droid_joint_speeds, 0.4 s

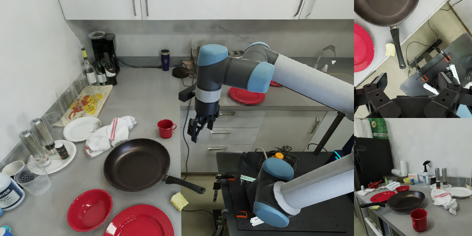R joints -205 -115 100 -75 -89 17, 328 1 324, 1 1 -100, -66 -75 -2, 85. Camera 408 510 801, 2 -78 -62, -100 -2 0

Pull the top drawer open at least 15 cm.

[-0.47, 0.04, -0.12, 0.26, 0.44, -0.14, 0.00]
